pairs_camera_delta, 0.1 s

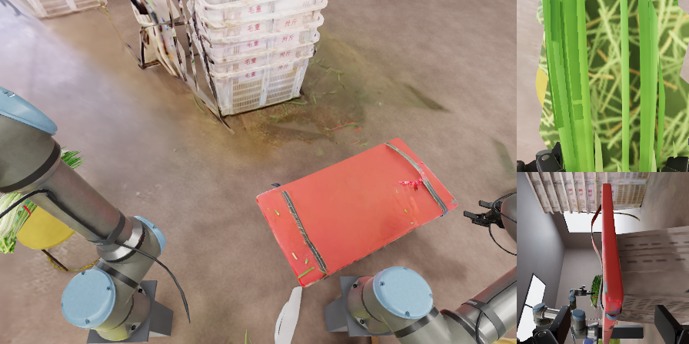R 816 138 1106, -93 -33 19, -2 53 84, 88. L -773 82 958, -2 54 84, 99 11 -5, 82. Camera 970, 3 -54 -84

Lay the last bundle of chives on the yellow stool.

R: rotation rx=+0.1 ry=+0.0 rz=+0.0 | L: position x=-50 y=+32 z=+34 rotation rx=+0.3 ry=-0.2 rz=+0.0 grip=-41
